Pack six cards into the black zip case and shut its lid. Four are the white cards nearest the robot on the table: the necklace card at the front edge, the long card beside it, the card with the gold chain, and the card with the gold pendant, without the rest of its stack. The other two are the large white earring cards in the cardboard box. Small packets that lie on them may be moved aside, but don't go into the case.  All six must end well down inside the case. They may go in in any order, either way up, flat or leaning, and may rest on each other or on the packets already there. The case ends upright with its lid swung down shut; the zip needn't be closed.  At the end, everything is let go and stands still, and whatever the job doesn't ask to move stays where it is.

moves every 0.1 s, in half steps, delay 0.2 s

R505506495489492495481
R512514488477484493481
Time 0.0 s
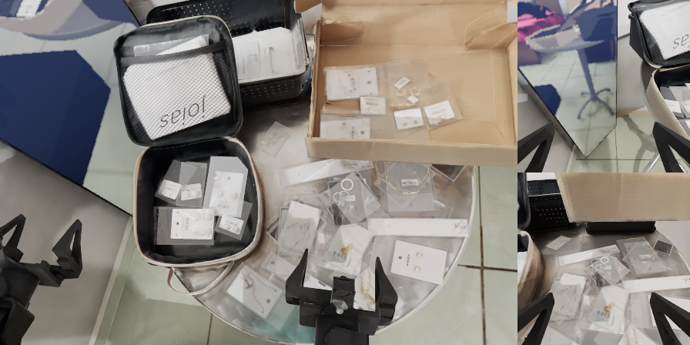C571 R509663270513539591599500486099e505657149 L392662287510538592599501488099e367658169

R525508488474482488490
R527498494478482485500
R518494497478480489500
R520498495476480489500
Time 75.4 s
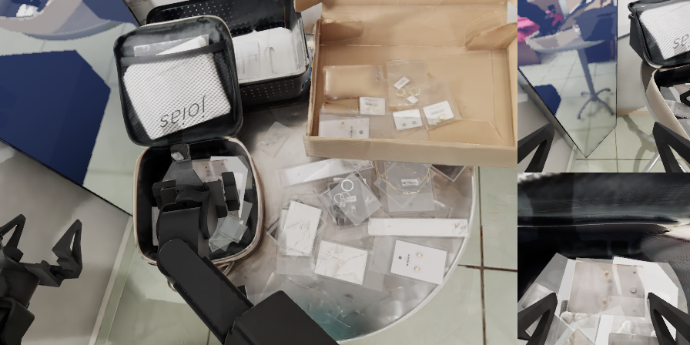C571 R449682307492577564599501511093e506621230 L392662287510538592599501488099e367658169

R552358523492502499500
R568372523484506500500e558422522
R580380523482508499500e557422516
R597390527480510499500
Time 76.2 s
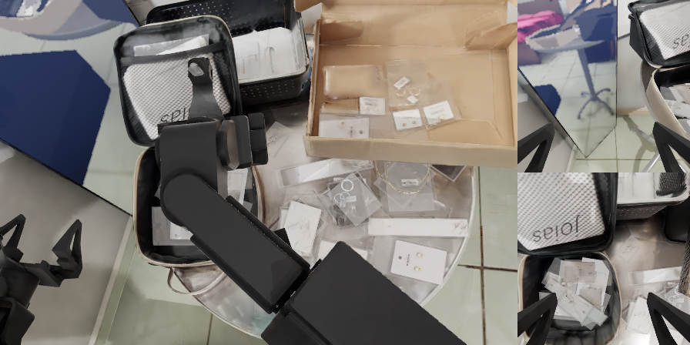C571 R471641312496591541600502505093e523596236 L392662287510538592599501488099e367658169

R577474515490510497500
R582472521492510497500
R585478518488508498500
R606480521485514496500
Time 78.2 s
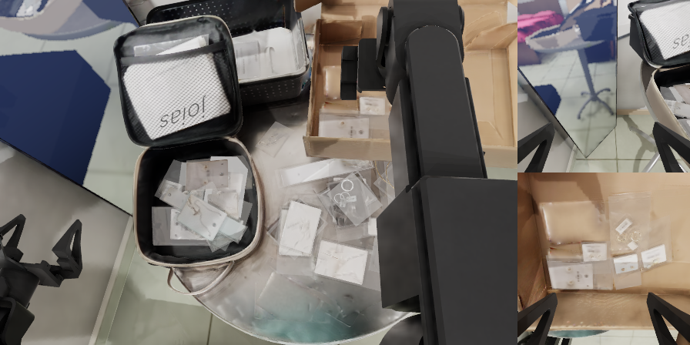C571 R528643322501599512600500491093e525576240 L392662287510538592599501488099e367658169

R499540496
R498528498502500498500
R498522498
R497522496502500500500
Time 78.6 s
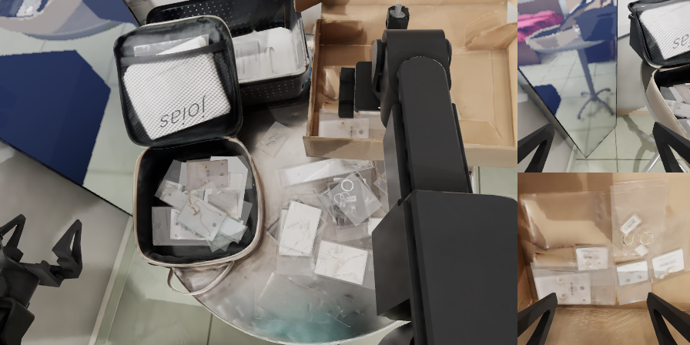C571 R527652321501599514600500491093e525581239 L392662287510538592599501488099e367658169

R500522498
R499522496
R497520496
R498520498502500498500
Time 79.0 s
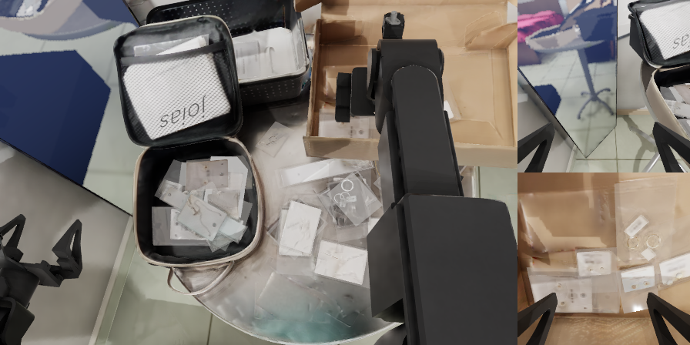C571 R527655321501599515600500491093e524583239 L392662287510538592599501488099e367658169

R501516496
R501512494
R501504496
R504502497
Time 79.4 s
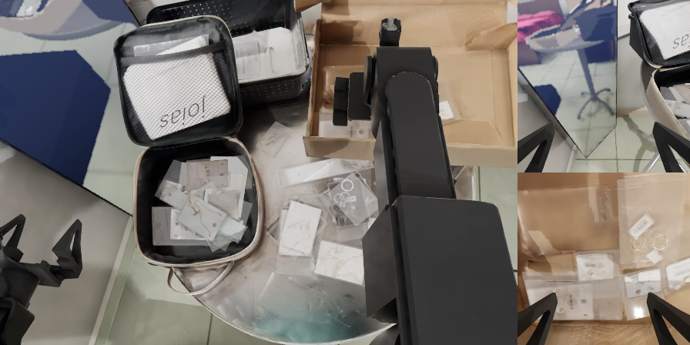C571 R526658321501599516600500491093e524584239 L392662287510538592599501488099e367658169

R504502497
R506502497
R504502497
R506502497
R506502497
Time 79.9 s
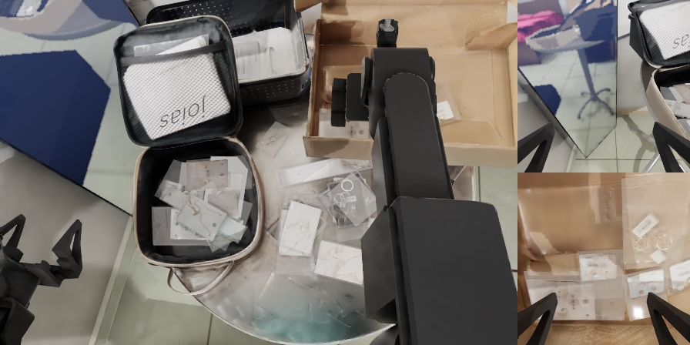C571 R525657321501599516600500491093e524584239 L392662287510538592599501488099e367658169

R508502497
R508500499
R508500499
R504500499
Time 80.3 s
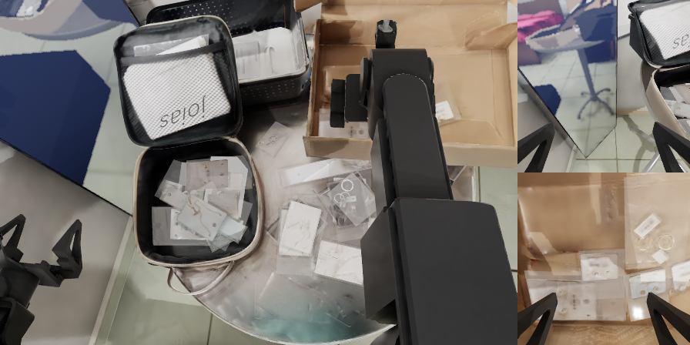C571 R525658321501599516600500491093e524584239 L392662287510538592599501488099e367658169

hold
R510502497500502500460
R514504496500502500460
R512504496500500500460
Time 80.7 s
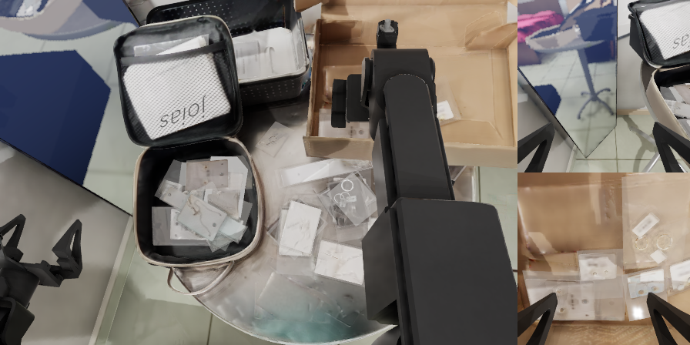C571 R526658321502599516600500491079e524584239 L392662287510538592599501488099e367658169

R502504498500500500460
R498502500500500500466
R500502498498500500481
hold
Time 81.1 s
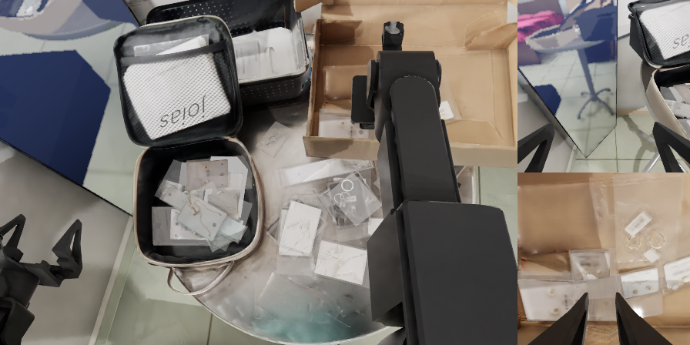C571 R527658321502599516600500491010e525584239 L392662287510538592599501488099e367658169

hold
hold
R498506500502500500500
R496512501
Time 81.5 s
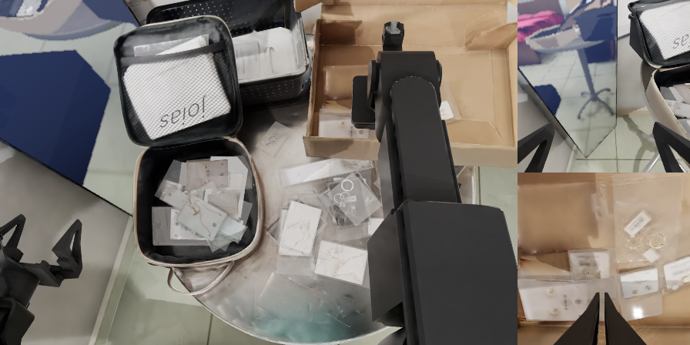C571 R528658321502599516600500491005e525585239 L392662287510538592599501488099e367658169

R496516499
R496514499502500500500
R498510500
R492508501
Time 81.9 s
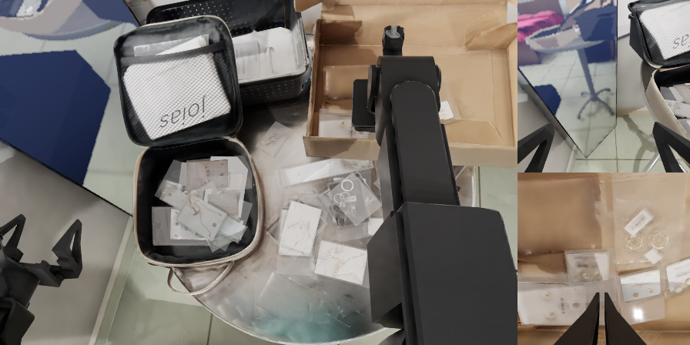C571 R528660321502598517599499490005e525585239 L392662287510538592599501488099e367658169

R492504501
R494504501
R494504501
R494504499
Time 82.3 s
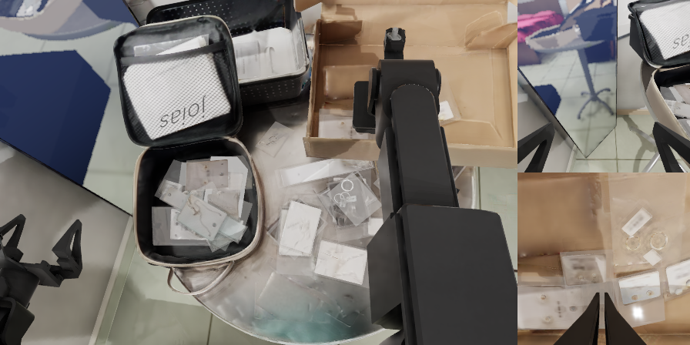C571 R528661321502598518599499490005e525586238 L392662287510538592599501488099e367658169

R494504499
R492504499
R494502501
R494502501
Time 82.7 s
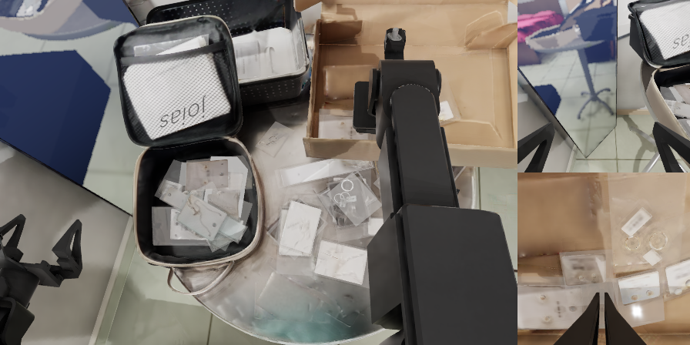C571 R528661320502598517599499490005e525586238 L392662287510538592599501488099e367658169

R494500501
R494500501
R494500501
R496500501
R496500501
R496500501
R496500501
R496500501
R496500501
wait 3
